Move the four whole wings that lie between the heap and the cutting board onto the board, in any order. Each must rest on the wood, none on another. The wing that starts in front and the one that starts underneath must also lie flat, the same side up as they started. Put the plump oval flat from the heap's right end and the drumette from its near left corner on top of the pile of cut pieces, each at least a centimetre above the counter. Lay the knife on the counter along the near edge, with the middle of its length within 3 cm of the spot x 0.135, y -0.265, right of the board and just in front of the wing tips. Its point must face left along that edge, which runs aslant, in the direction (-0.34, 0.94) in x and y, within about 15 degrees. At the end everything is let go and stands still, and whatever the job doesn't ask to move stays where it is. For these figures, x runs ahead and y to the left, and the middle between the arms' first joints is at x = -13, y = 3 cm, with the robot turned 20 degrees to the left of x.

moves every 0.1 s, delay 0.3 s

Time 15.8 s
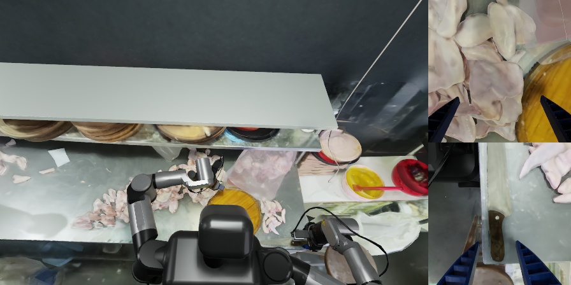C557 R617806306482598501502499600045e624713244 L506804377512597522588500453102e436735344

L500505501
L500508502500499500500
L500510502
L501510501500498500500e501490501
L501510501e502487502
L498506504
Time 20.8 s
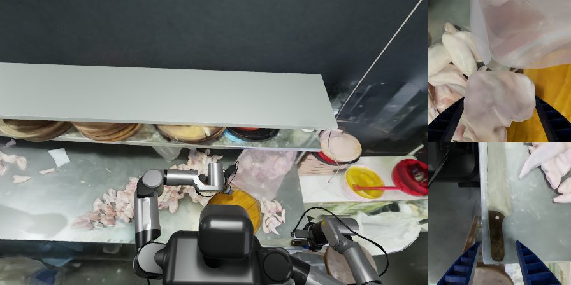C557 R617806306482598501502499600045e624713244 L525805373519595527574504433085e449727345

L557509450506521492490e529523492
L533506466503513495490e517515494
L512504485500505498490e506506497
L502502497
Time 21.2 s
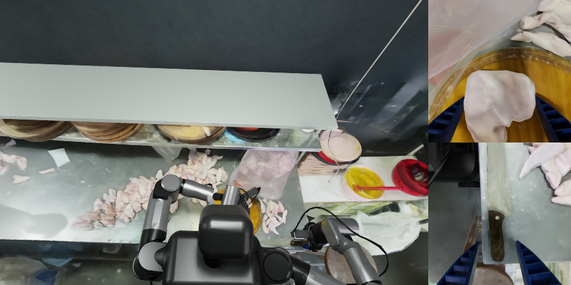C557 R617806306482598501502499600045e624713244 L553812354538588528546508412085e463738344

hold
hold
hold
L500501500500500500518
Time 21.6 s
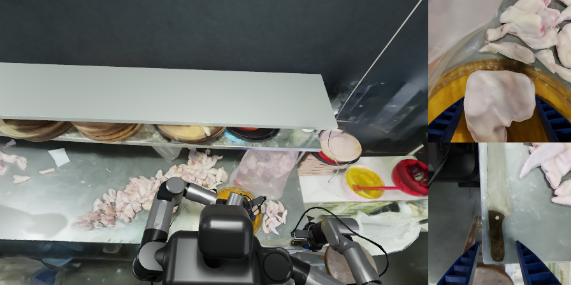C557 R617806306482598501502499600045e624713244 L559813348543587526539508408085e467741343

L499500499500500500518
L499499499500500500516
L498498499
L496494499
L495490498
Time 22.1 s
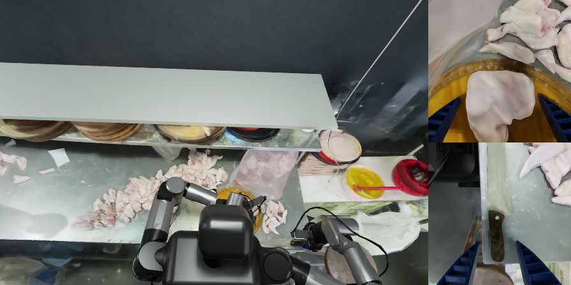C557 R617806306482598501502499600045e624713244 L559813348543587526539508408100e466741343

L488472493e488490504
L480455488e483479506
L488467492
L497487499
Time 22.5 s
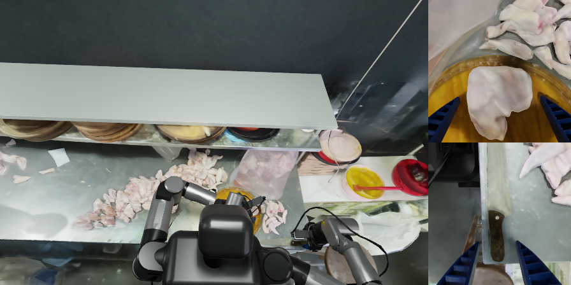C557 R617806306482598501502499600045e624713244 L556810346542587525539508408101e465739344

hold
hold
hold
L495499504500498500500e495500501
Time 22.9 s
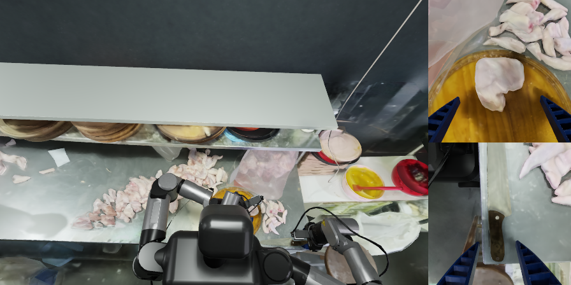C557 R617806306482598501502499600045e624713244 L552801344543587526539508408101e460735345

L484498513497494499500e483503501
L467499525494487499500e465508501
L448502533492481499500e451513499
L433504535491477499500e439514493
L420508533490475500500e433513486
L412510528491475502500e432510479
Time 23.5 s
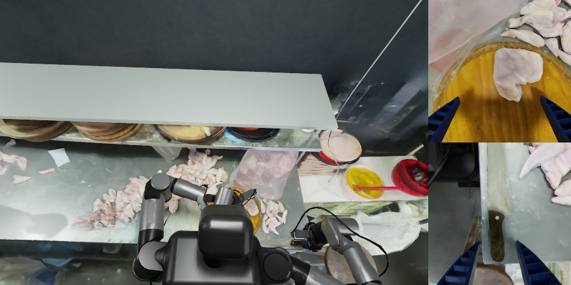C557 R617806306482598501502499600045e624713244 L543800351540588526550503414101e451737345

L409511520492475504500e436506473
L412510511493477505500e443502470
L423509504495481505500e453499471
L440506499496486504500e465497475
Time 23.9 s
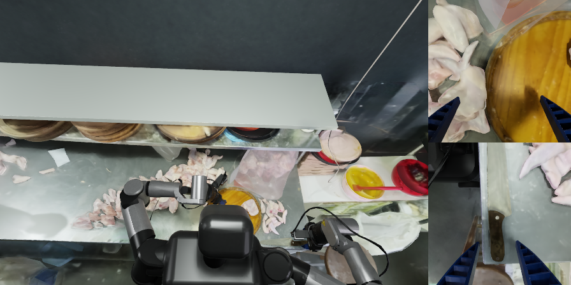C557 R617806306482598501502499600045e624713244 L509803363529592528577494437101e426741339

L464504497498492503500e479497484
L486502499499497501500e492499494
L497501499
hold
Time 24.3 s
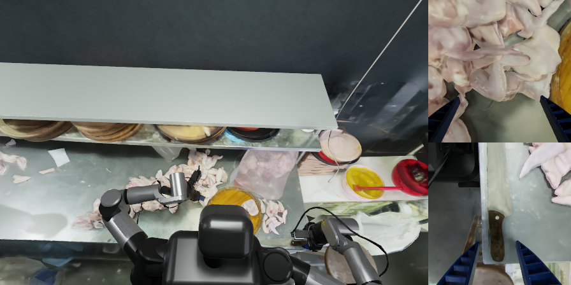C557 R617806306482598501502499600045e624713244 L481806364517595527590496457101e408740329

hold
hold
hold
L501504504500498500466
